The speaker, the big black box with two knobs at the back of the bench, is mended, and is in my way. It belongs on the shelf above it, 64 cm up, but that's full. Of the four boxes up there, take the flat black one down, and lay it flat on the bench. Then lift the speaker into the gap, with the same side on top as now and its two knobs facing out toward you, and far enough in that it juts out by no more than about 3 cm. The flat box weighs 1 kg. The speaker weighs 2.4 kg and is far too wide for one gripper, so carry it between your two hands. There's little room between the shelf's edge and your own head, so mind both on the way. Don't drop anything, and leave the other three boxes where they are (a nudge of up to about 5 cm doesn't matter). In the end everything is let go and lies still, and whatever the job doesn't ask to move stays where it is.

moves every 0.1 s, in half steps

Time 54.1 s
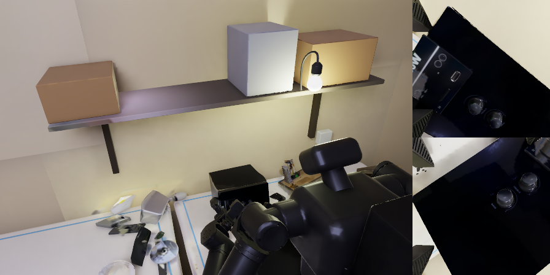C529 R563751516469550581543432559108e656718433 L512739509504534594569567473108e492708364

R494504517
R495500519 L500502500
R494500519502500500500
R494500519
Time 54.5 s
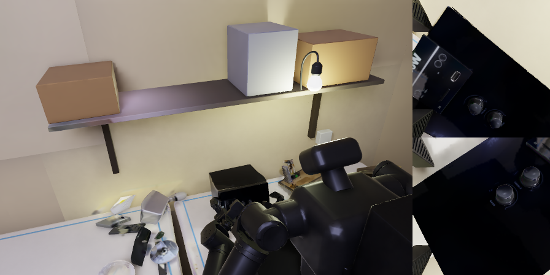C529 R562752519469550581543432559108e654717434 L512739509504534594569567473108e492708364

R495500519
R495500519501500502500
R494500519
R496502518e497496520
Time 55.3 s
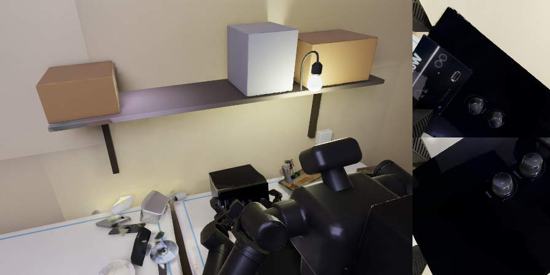C529 R561751524469549581544431558108e653717439 L512738509504534594569567473108e492708364

R496472509 L491506494
R496466509 L489512487499498498500
R495458513 L490516483
R494448519 L492526482493498496500
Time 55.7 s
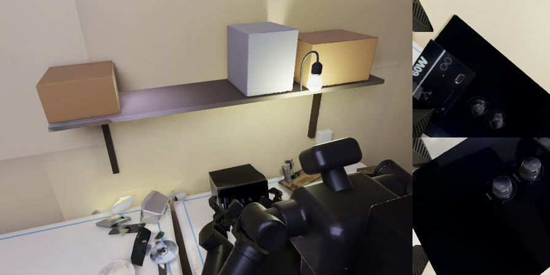C529 R561748524469550581542431559108e653716440 L511736509504530595570567476108e492707363

R491442522505500505500 L495526485493498496500
R491444522507500506500 L496526489493498496500
R491450521507500506500 L498526489493498496500
R492462517505500503500 L498526489492500498500
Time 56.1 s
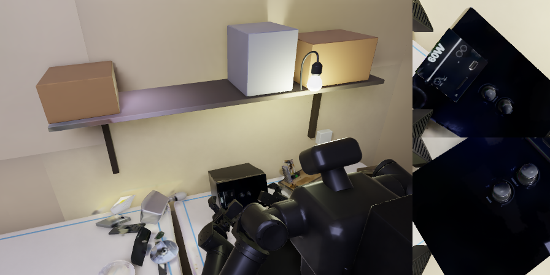C529 R561743526469550581543431559108e652715443 L510735508504530595571566476108e492707362

R492466515505500503500 L498526489492500498500
R492464515505500503500 L498526489492500498500
R492462517505500505500 L500526490492498498500
R492462517505502505500 L500526490492498498500
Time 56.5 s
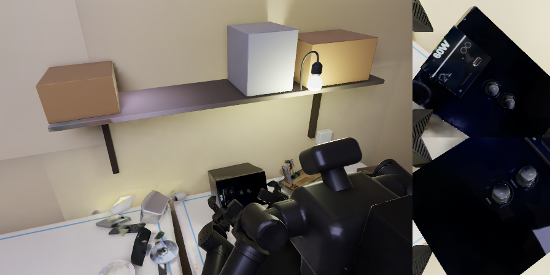C529 R560741527469550581543431559108e652715445 L510735508503530595571566477108e492707362

R492464517505502503500 L501526488493500496500
R492466515505500503500 L501528488493500496500
R491470512505500505500 L498528489492498498500
R492476508505500505500 L498530489492498498500
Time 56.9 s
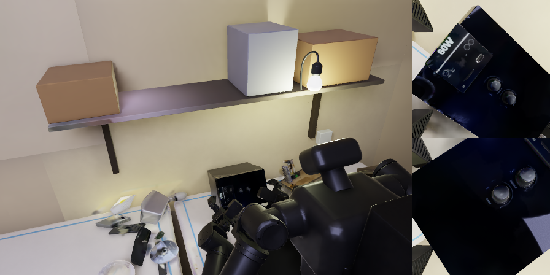C529 R560739528469550581543431559108e651714446 L510734508504530595572566477108e493707361

R492478508505500505500 L498530491492500498500
R492478508505500505500 L500530492492500500500
R494478509 L498530491492500500500
R496484507 L501518494
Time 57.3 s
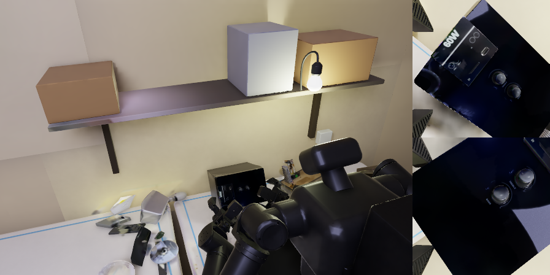C529 R560737528468548582544431558108e651714446 L510736507504531595572565476108e493707361

R497490503 L499514496
R498494501 L499508496
R500496502 L500506498
hold
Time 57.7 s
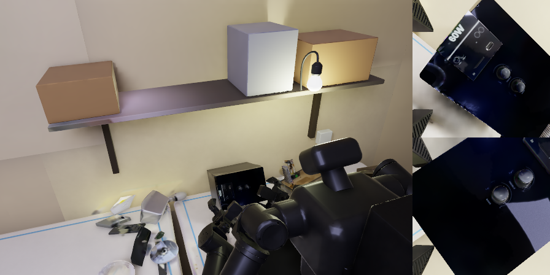C529 R559736529468547582544431557108e651714446 L510738507504533594572565475108e493707361

hold
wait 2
L500506508501502494500
L502512517501504488500
L500516525502506484500
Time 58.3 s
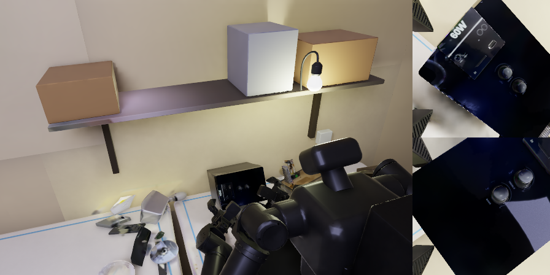C529 R559736529468547582544431557108e651714446 L511740509508532594575560473108e493708363

L503518531504510482500
L500524535503510478500
L499526539503512476500
L499526541503512476500
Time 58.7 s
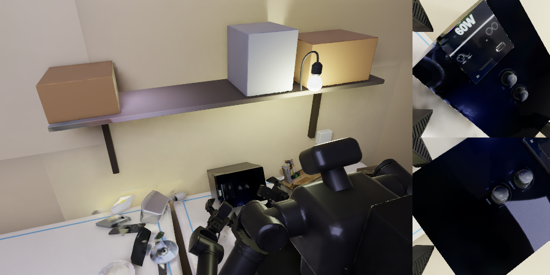C529 R559736529468547582544431557108e651714446 L512744516522527594581548467108e494711372

L497528540502512476500
L502522537502510476500
L500516537501508478500
L504512536499508479500
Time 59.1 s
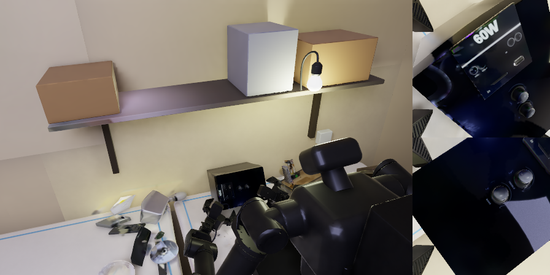C529 R559736529468547582544431557108e651714446 L512748523534522592585534460108e496714384

L502508535498508481500
L505506532500508482500
L503506530500506484500
L503504523499504487500
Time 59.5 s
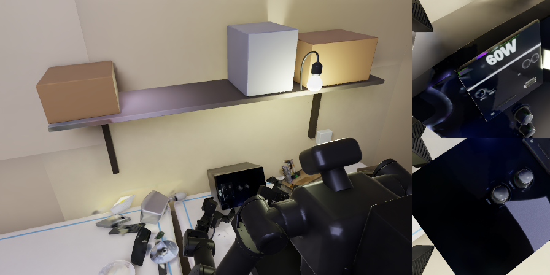C529 R559736529468547582544431557108e651714446 L513750529541518589587522455108e498715393

L504496519500502492500
L507492514
L508488508
R500502500 L509488506
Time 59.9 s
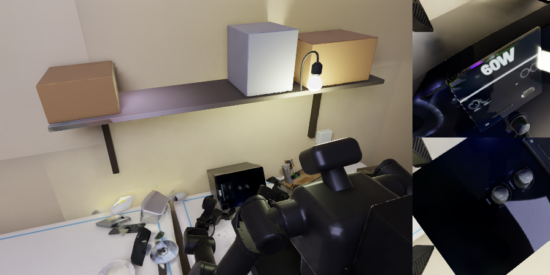C529 R559736529468547582544431557108e651714446 L514748531542517589587520455108e499715396

R498504500501500502500 L507488506
R499506498 L503494503
R501512496503500503500 L504496501
R499514496503500503500 L504496501
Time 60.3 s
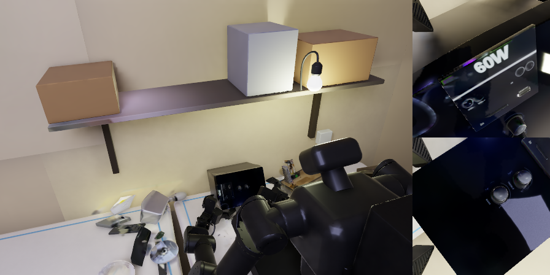C529 R558736529466544583546431555108e652715444 L514748531542517589587520455108e499715396

R501518496503500505500 L504496501
R499520498500498508500 L504494501
R498526500498498510500 L504494501
R499532504495496511500 L504494501
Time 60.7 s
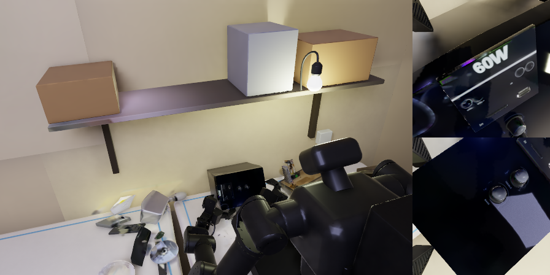C529 R556737529461540583550434555108e655716441 L514748531542518589587520455108e499715396

R497536505492494515500 L504494501
R501542506492494519500 L504494501
R499546506491492521500 L504494501
R501550506489492520500 L504494501
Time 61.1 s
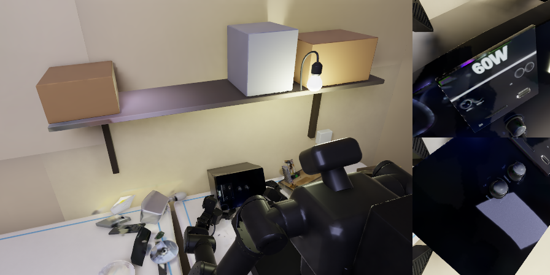C529 R553740531449534579557445561108e659716438 L514748531542518589587520455108e499715396

R501550506487492520500 L503492503
R500546508486490517500 L503492503
R500540508486488517500 L501492502
R500534510485488519500 L501494502
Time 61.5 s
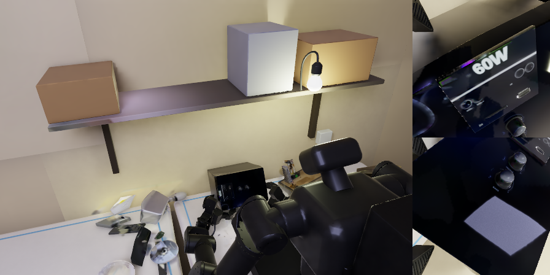C529 R550743534436529571559459570108e662715438 L514748531542518589587520455108e499715396

R500536510483490519500 L500494502
R502536511486490515500 L500494502
R500530510487490513500 L500494502
R501528506487492511500 L500496502
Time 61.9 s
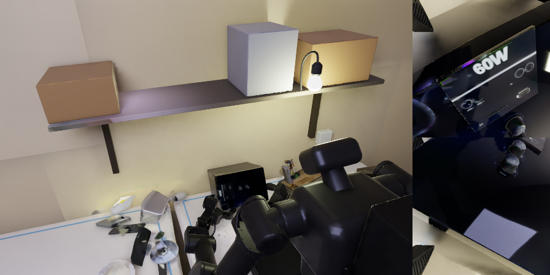C529 R549745536427525564558473577108e662715440 L515748531543517589587520455108e499715396

R503526507489494510500
R500520502490496506500
R496514501493498503500 L500498500
R492508500 L502500500
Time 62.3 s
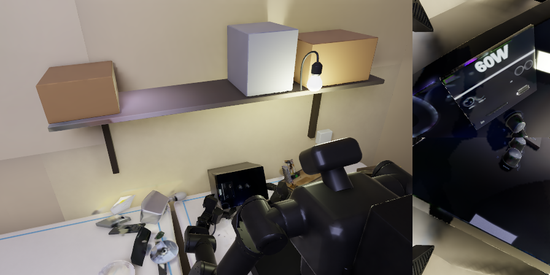C529 R548746538424523561557478579108e662714441 L515747531543517589587520455108e499715396

R490506498 L502504500
R489504495 L506504499498502500500
R486500491496498501500 L511502498
R483498486 L515502499499504498500
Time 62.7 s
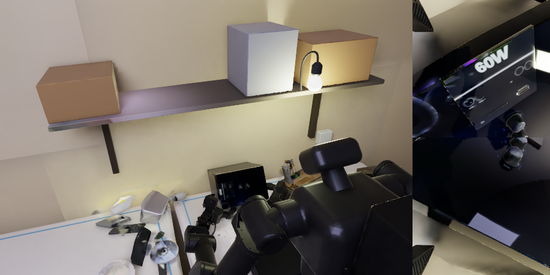C529 R548746538425525561557478579108e661714441 L515747531543517589587520454108e499715396

R479494483497494503500 L521502499
R479492477497494503500 L522500495
R480490473497494505500 L525496489500504498500
R482488461497494505500 L528496478
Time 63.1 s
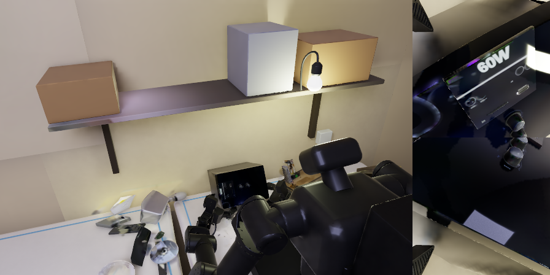C529 R548746537425525561557479579108e662714441 L516746531543516589587519455108e499715395

R485488449495492503500 L528498468496504499500
R486490445493492503500 L529498464494502501500
R486490445491492502500 L529496462494502499500
R486490445491492502500 L529496462494504499500
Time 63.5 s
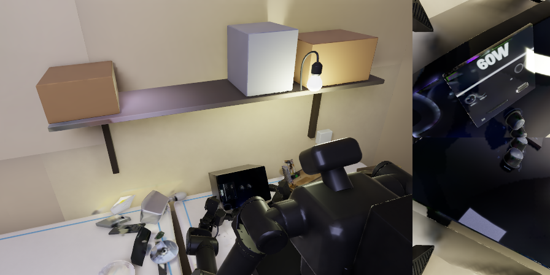C529 R550744532425528559556481580108e666714438 L517745525542519589588517455108e498715387

R488490446491492502500 L529498462494504499500
R488490448491490502500 L529498462494504499500
R487490452491492504500 L528496468492504498500
R483490459491492504500 L524498475494504499500
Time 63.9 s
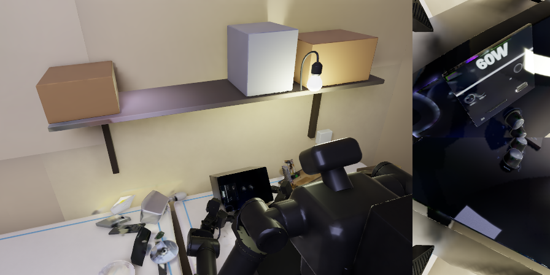C529 R551743527424531557555484582108e669714436 L519744519541523588588514455108e496714380

R482492463491492502500 L523498479494502499500
R482490463491492502500 L523498481492502498500
R482490463491492504500 L523498481494504499500
R482492463491492504500 L521498480494504499500
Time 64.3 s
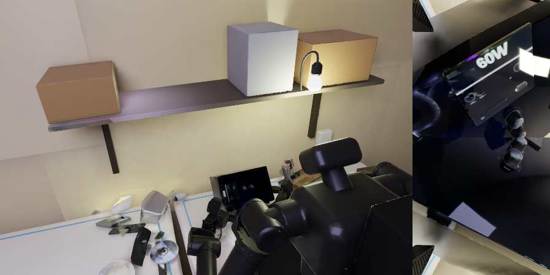C529 R552742525424534556555487583108e670713436 L520743517540526588589511456108e495713377

R482490463489492502500 L521498480492504498500
R482492463489492502500 L521500480494504499500
R481492469493492504500 L520502486
R480494473495492505500 L519504490
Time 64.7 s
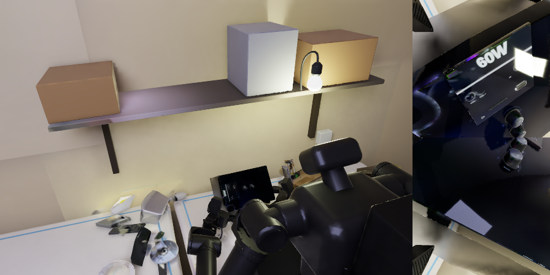C529 R552742523424537554554489584108e671713436 L520742515540528587589510456108e495712375

R480496473497492505500 L518504492
R480496473497492505500 L518504492
R478496472497494505500 L518504492
R478496472497494503500 L518504492
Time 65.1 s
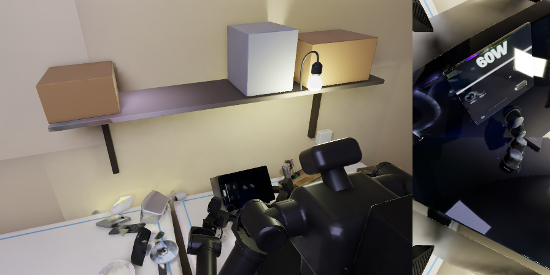C529 R553742523424536554554489584108e671713436 L520742515540528587589510456108e495712375

R477496474497494503500 L518504492
R477496474495494505500 L518504492
R477496474495494505500 L518504492
R477496474497494505500 L518504492
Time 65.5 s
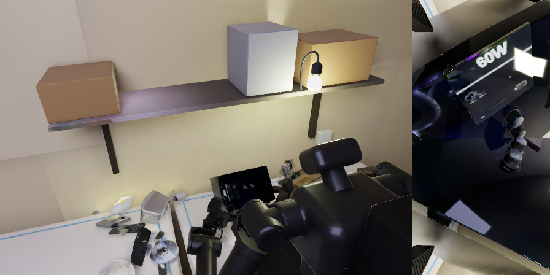C529 R553742523424536554554489584108e671713436 L520742515540528587589510456108e495712375

R477496474497494505500 L518504492
R478496472497494505500 L518504492
R478496472495494503500 L518504492
R477496474495492503500 L516504491
R477496474497492505500 L516504491
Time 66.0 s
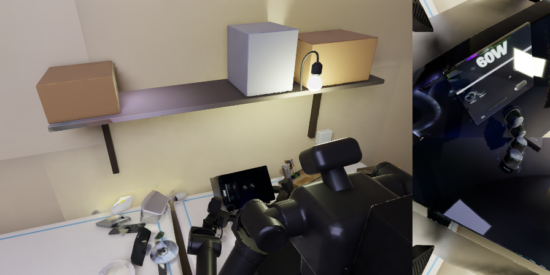C529 R553742523424537554554489584108e671713436 L520742515540528587589510456108e495712375

R477496474497492505500 L518506492
R478498472497494505500 L518506492
R478498472495494505500 L518506492
R478498472495494505500 L518506492
R483498477495494503500 L516506493497504497500
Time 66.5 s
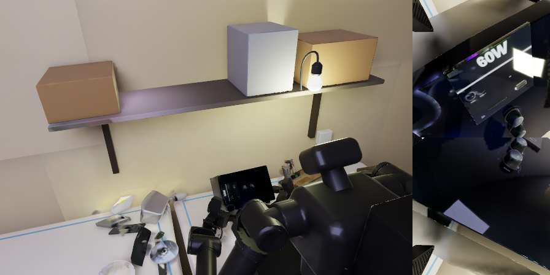C529 R553741523424536554554489584108e671713436 L520742515540528587589510456108e495712375

R488500481495494503500 L514506495
R493502484496494501500 L511506496497502497500
R497504487496496501500 L509506496
R502506492 L507506497496500499500
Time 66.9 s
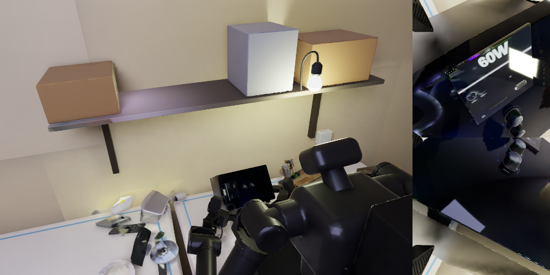C529 R553741523423536553553490584108e672712436 L521742515541528587589508456108e495712375

R507510496495498497500 L504506499
R511524496495496497500 L502506499496498499500
R515538497495494497500 L500508498
R515556506490490498500 L501510496492500498500
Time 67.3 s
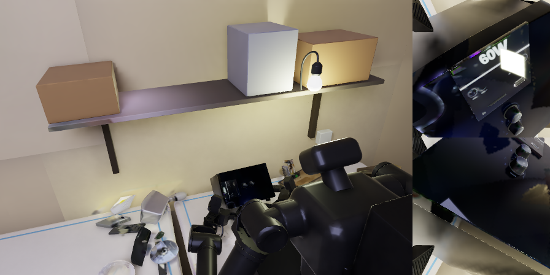C529 R554742524421536549549491587108e673712438 L521740516540528587590507457108e495712375

R511560515490484500500 L499516496488500499500
R509558531489484504500 L499516496487502501500
R505556538486482505500 L499518494487502501500
R497552547489486502500 L498518491489502502500
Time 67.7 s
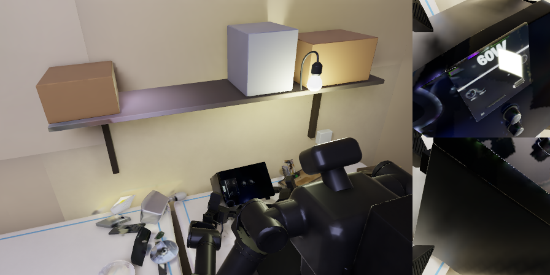C529 R554750531414535536538498593108e670711444 L521740516541532585590504456108e493712376

R493548550494490501500 L498518491491500502500
R486546542494492499500 L497518493491500502500
R488548542495496497500 L499518494494500501500
R485542540494496499500 L497518493
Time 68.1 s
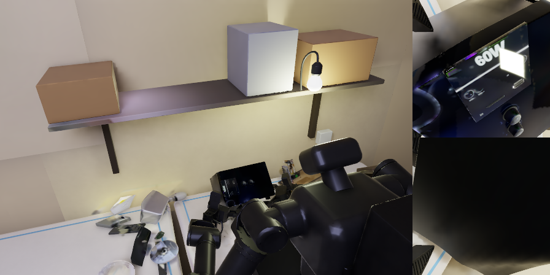C529 R551756541412535531533499594108e660710453 L521740516541534585589503455108e492711377

R486544536494494499500 L497518493
R486536524495496497500 L497518493
R485528511495498497500 L497518493
R481520495 L497514495
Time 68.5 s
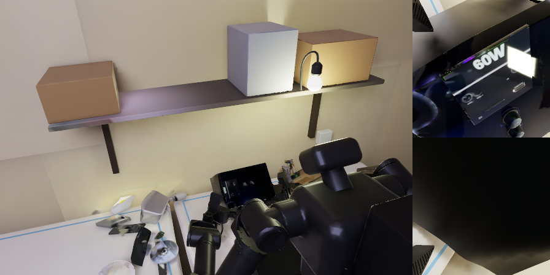C529 R548760546411536528530500595108e652708458 L521742516541535584589503455108e492711376

R482514490 L496508499
R480510487
R478510487
R479508485 L498496501
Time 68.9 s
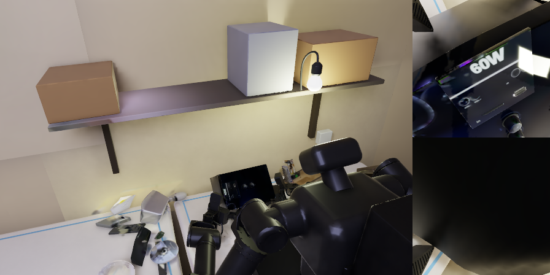C529 R545760546411536529530500595108e650708459 L521743515541536584589502455108e492711376

R483506486 L500496502
R489506487
R491502486494498499500 L502496500
R490498483492496498500 L504496499
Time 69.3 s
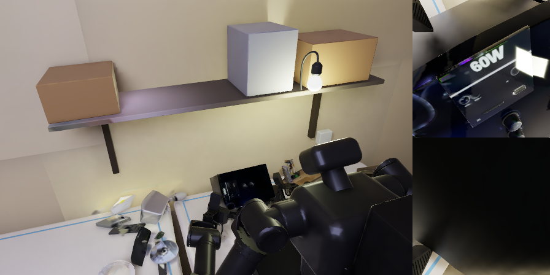C529 R544760545412538528531501595108e650708459 L521742516541536584590503456108e492711376

R489496485496496501500 L506498499
R485492484496496501500e508494508 L509500498500502500500
R484488482496496501500e512492511 L511500498
R484488482498494501500 L511500498
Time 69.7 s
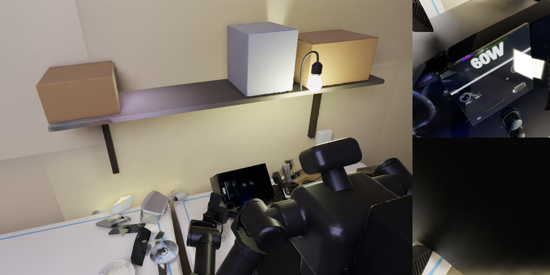C529 R544761544413540527531502595108e652707460 L520742516540536584590503456108e492711376

R483486486499494504500 L511500496
R481486485499496504500 L511500496
R480486487499496504500 L511500496
R480486487499496506500 L513500497
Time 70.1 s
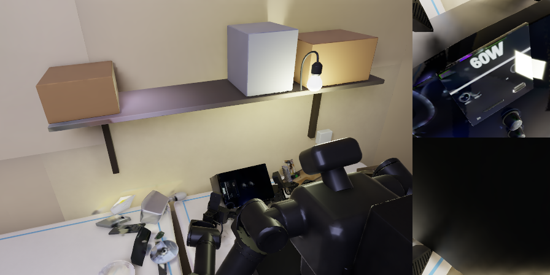C529 R544761544413541527530502595108e652707460 L520742516540536584590504456108e492711376

R480486487499496506500 L511500496
R480486487499496506500 L511500496
R482486488 L511500496
R482488488 L511500496
R482488488 L511500496
R482488488 L511500496
R482488488 L511500498
R482488488 L511500498
R482488488 L511500496
R483488486 L512500494502504499500
R483486486503496505500 L512502493
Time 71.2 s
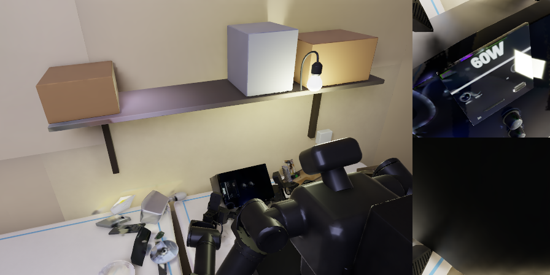C529 R544761544412540527530502595108e652707460 L520742515540535584590504456108e492711376

R483486484505496505500 L512504491504502499500
R483486484505496505500 L513504489
R483486484505496505500 L514504491504502499500
R483486484505496505500 L514504491506502499500
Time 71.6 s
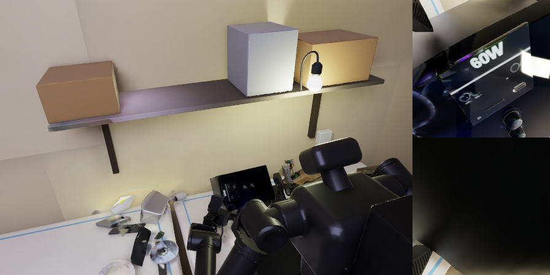C529 R544760544412539528530499596108e653708459 L521743514540533586589506456108e493711374

R483488484503496507500 L514502491
R484488482503496507500 L514502491504502499500
R484488482505496505500 L514502491504502499500
R484486482505496505500 L514502491506502499500
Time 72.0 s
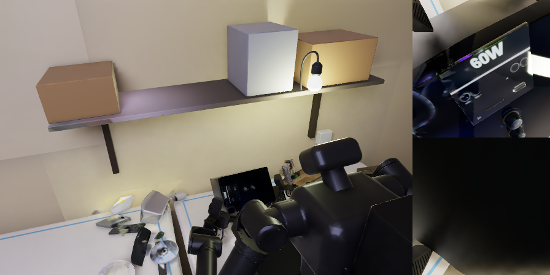C529 R544760543412537529529496596108e653708459 L521743513539531587590508456108e494712373

R486484482505496505500 L514500491506502499500
R485482484507496506500 L514498491506502499500
R485480484507496506500 L514496493506502499500
R483480484504496507500 L514494493506502499500
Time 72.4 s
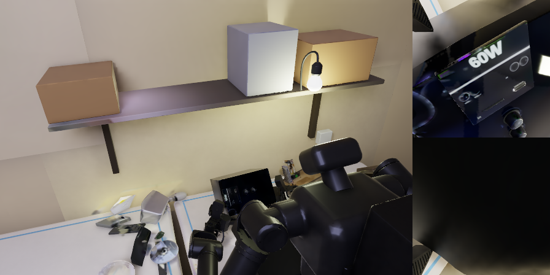C529 R544759542411535530529493595108e654709458 L521744511539528588589511457108e495712371

R483480484504496507500 L514492493508502500500
R483480484507498506500 L514490495508502500500
R486482482507498506500 L515488495508502500500
R486480482507496506500e506498499 L515486495508502500500
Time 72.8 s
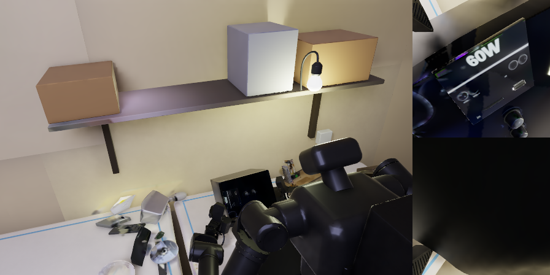C529 R545758541411533532530490595108e655709457 L522744510538526589589513457108e496712370

R486480482507496506500e506498501 L515486495510504500500
R483478484507496506500 L514486495510504500500
R481476483506496508500 L514486495508502500500
R483474484506496508500 L514484495510502500500
